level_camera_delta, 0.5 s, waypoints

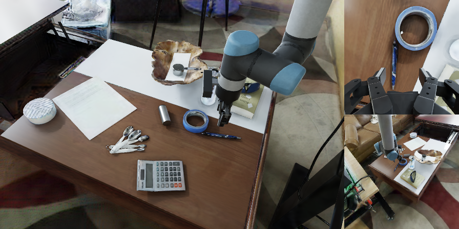R 182 595 504, 1 100 3, 10 -4 99, 58. Camera 691, 2 76 65, 100 -3 0

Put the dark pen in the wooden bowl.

R514537479496507502501
